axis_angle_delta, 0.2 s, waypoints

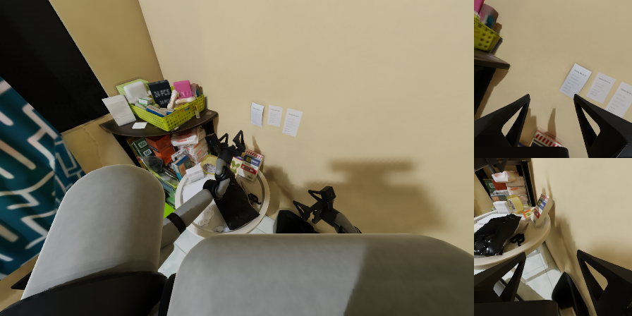R 378 -212 107, 80 51 -31, 54 -84 0, 89. L 577 74 278, 91 -28 31, -40 -78 48, 76. Base. Camera 65 59 663, 70 0 -72, 0 -100 0

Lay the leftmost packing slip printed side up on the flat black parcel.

right position: 0.0 0.0 0.0
left position: 0.8 -1.7 1.0; rotation: 0.87 -0.46 -0.20 7.6; gripper: 7.7
